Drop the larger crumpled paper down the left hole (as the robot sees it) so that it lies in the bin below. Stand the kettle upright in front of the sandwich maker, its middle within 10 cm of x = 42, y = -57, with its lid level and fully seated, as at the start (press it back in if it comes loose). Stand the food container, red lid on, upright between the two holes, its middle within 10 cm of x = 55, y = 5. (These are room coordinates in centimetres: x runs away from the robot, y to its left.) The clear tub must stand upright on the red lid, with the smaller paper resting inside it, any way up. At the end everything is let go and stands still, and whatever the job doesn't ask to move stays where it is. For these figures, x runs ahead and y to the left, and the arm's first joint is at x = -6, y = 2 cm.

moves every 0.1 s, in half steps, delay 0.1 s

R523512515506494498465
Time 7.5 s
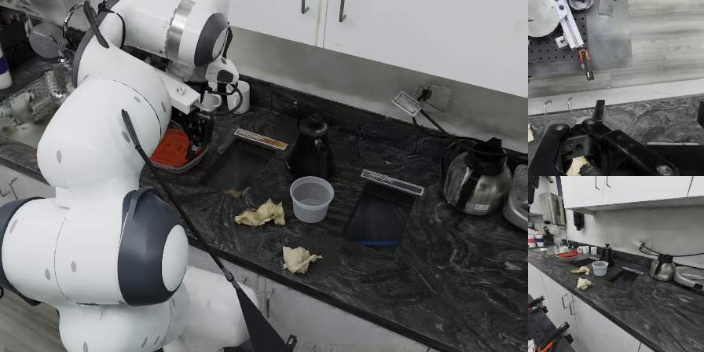C543 R455660435470594485418482554088e455603328

R545524532511490495465
R567534545515486494468
R581542550517482493477
R585544552519480492487
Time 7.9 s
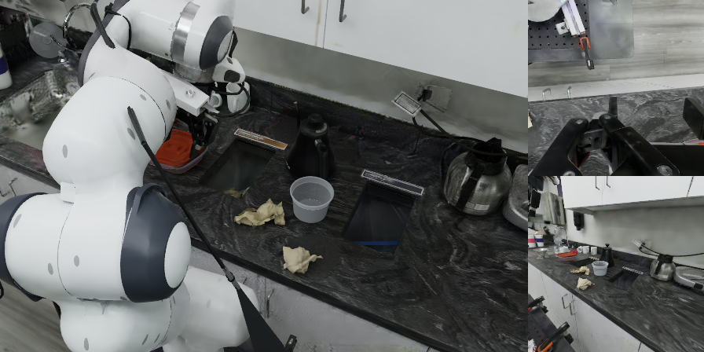C543 R461663440472596490415481549057e456603330

R586544551517480490500
R586542551517480490500
R586542551517480490500
R586542551517480490500
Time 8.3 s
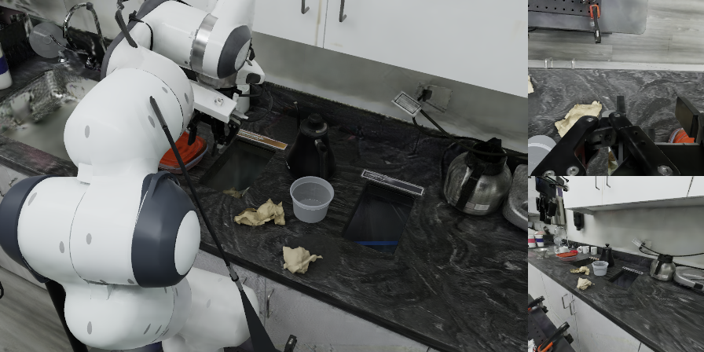C543 R474670449477597497410480538053e458600335

R588542550519480489500
R588542550519480489500
R588540550519480489500
R588540550519480489500
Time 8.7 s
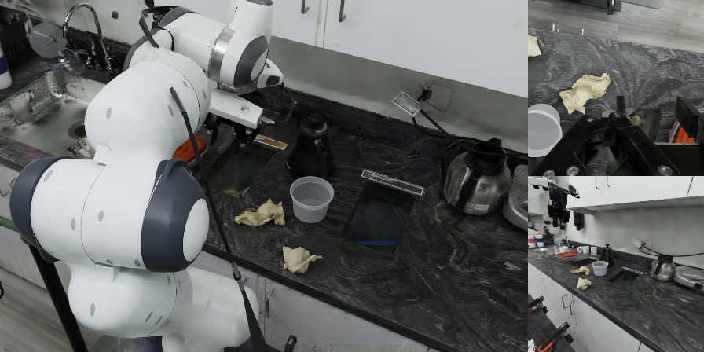C543 R484675456480598504407480530053e461599339

R588540550519480489500
R588542550517480490500
R588542550516480488500
R588542550516480488500
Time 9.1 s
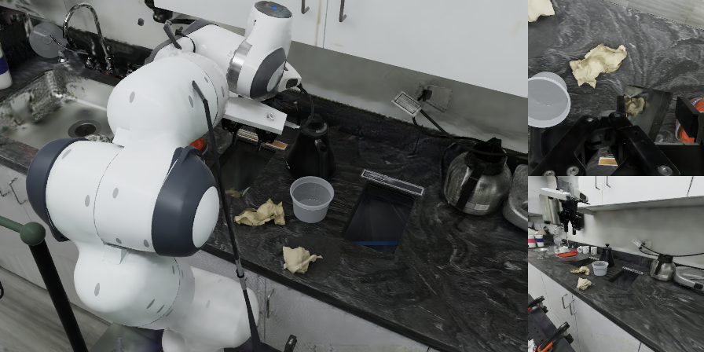C543 R496681465484598512403482519053e464597345

R588542550518478487500
R588542550518478487500
R588540550518478487500
R588540550517480490500
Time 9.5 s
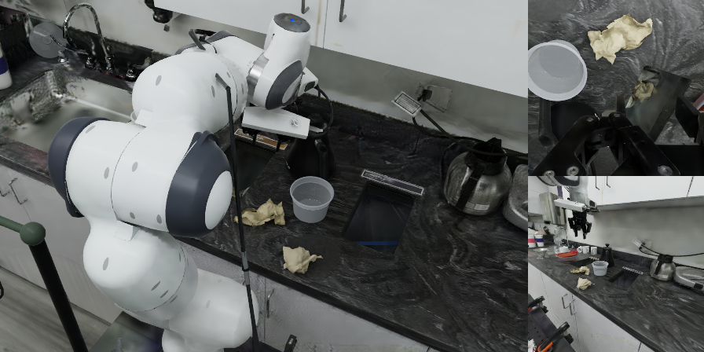C543 R507687472487597519402485509053e467596351

R585538552517480490500
R583536556519480492500
R580534560520480493500
R581534565520480493500
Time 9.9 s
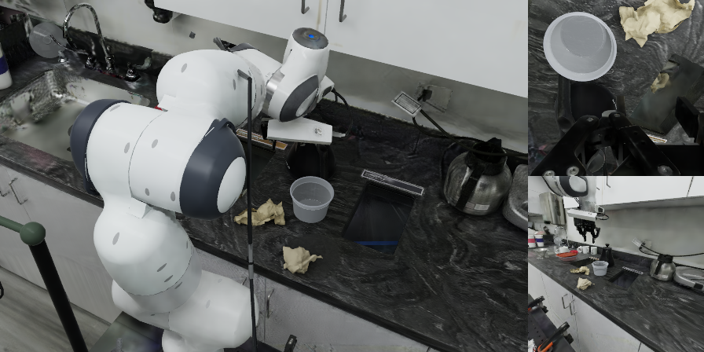C543 R520694479490596527401490498053e472596360

R582534566520480493500
R581534568520480493500
R557522552515484494500
R552520551514486495500
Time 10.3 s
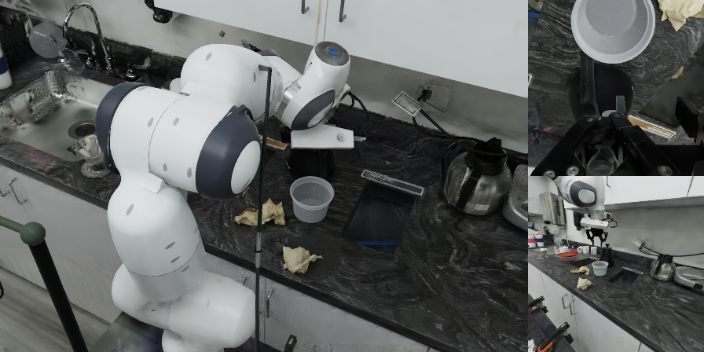C543 R530699485490594534401493490053e476596368

R547514548514486495500
R546512546514486495500
R536508536511490495500
R533508533509492496500
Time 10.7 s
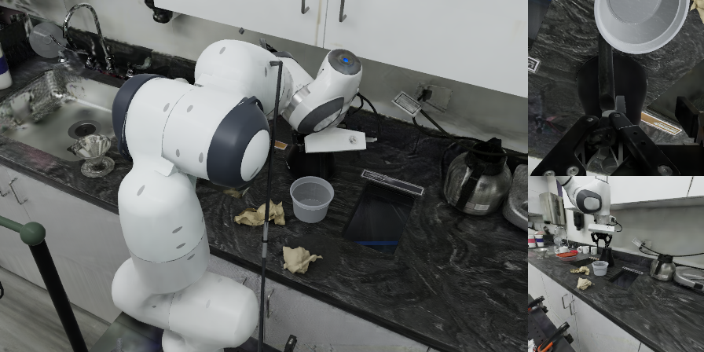C543 R535702489490592537401496485053e478597374

R529506531509492496500
R528504529509492496500
R527504527509494496500
R526504526509494496500
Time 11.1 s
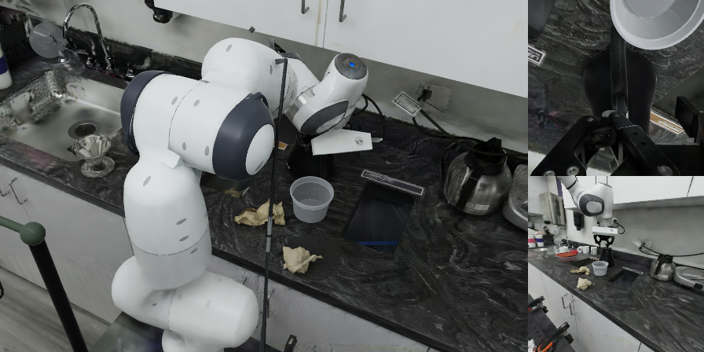C543 R538703492490591539402497482053e480598377

R525504524508494497500
R526502523508494497500
R525502521508494497500
R521500519505496496500
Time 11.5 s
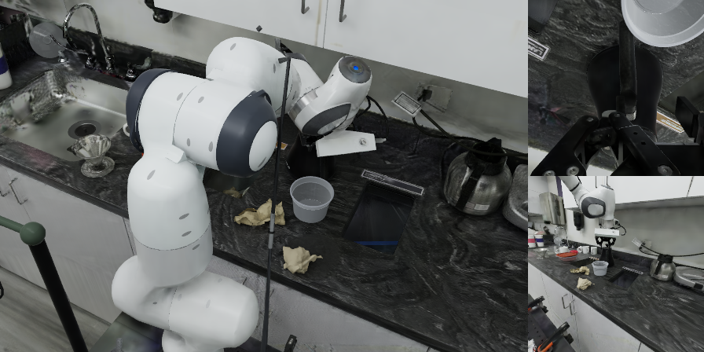C543 R540705494490591541402498480053e481599380

R518498514505498496500
R514496512
R511494509
R510494510
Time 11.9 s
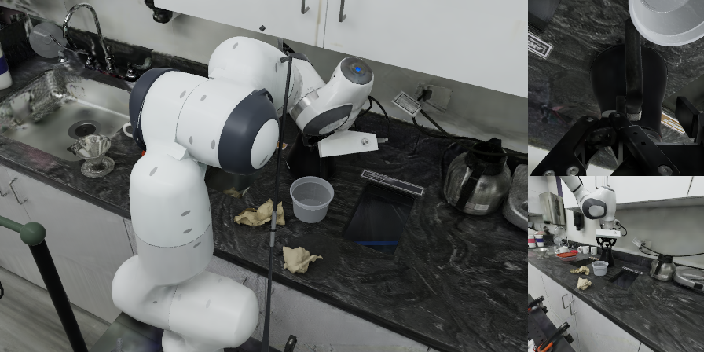C543 R541705494491591541402499480053e481599381

R509494509
R509494509
R506498505
R504500502
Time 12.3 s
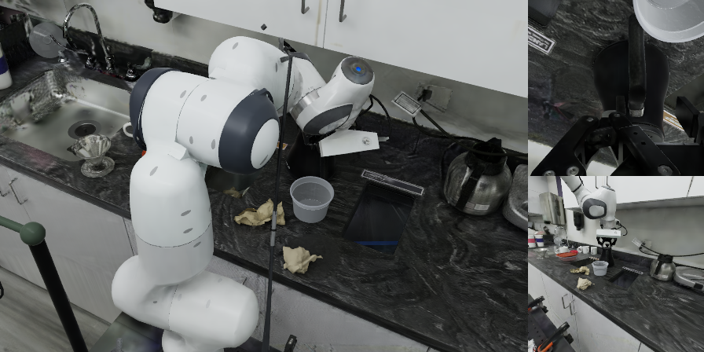C543 R542704495491590543402500479053e481599381

hold
hold
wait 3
R501520512500498500500
R501544522500496500500
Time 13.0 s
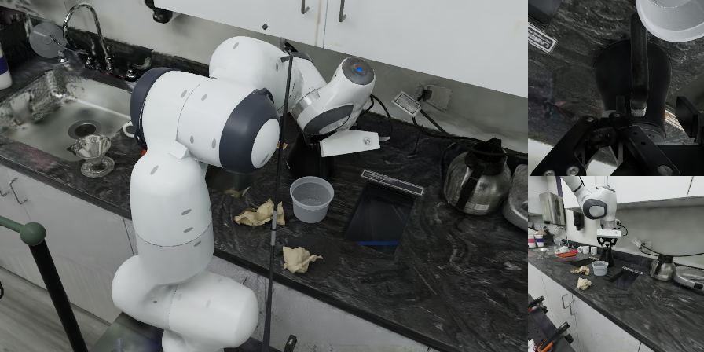C543 R542705496491590543402500479053e482600383

R500564534
R500578544500494500500
R496580552
R493578555
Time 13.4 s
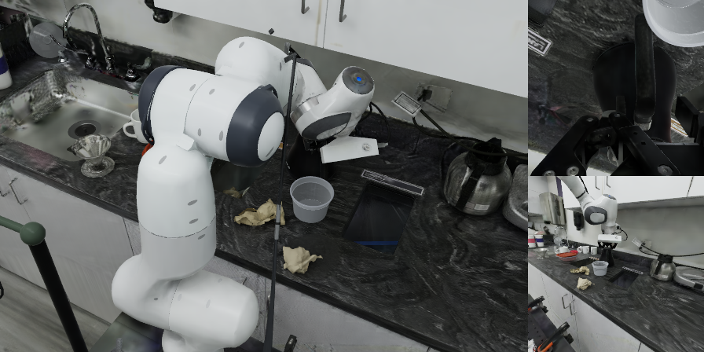C543 R542716501490590543403500477053e484603390

R496556545
R495534534
R496514522
R497504517
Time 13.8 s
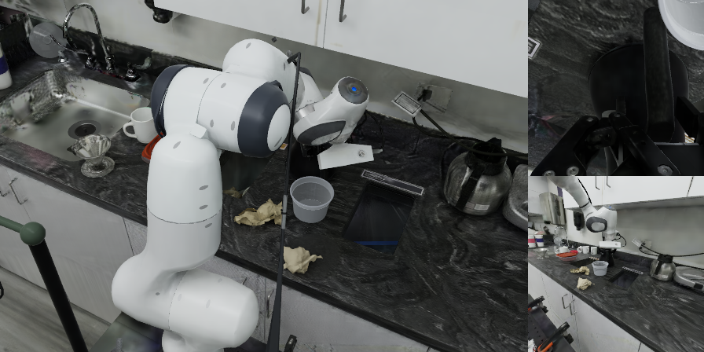C543 R541722505490590542403500476053e486606396

R495500511
R494500509
R493500507
R493500507
